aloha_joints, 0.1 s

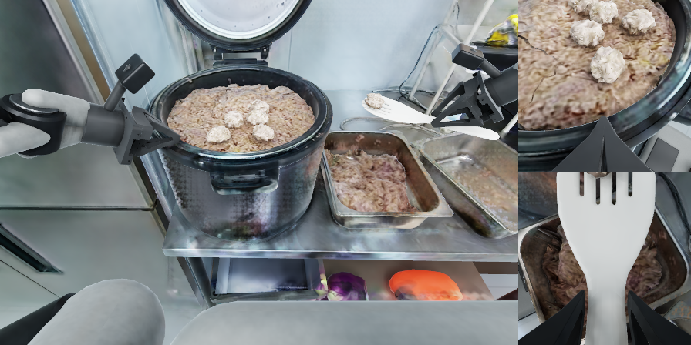R joints -60 78 -54 -92 43 14 -62, 525 -319 267, 28 57 -77, 90 -44 1, 34. L joints 40 78 82 -142 79 47 -47, 421 209 293, 46 -68 -57, -83 -56 -1, 0. Torso joints 646. Base. Camera 65 61 571, 70 0 -71, 0 -100 0
[0.704, 1.369, 1.426, -2.485, 1.376, 0.822, -0.826, 0.00, -1.054, 1.355, -0.936, -1.601, 0.750, 0.241, -1.087, 0.38, 0.646, 0.000, 0.000, 0.000]

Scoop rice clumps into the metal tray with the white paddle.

[0.707, 1.374, 1.423, -2.485, 1.378, 0.837, -0.821, 0.00, -1.024, 1.356, -0.964, -1.603, 0.751, 0.241, -1.006, 0.25, 0.646, 0.000, 0.000, 0.000]
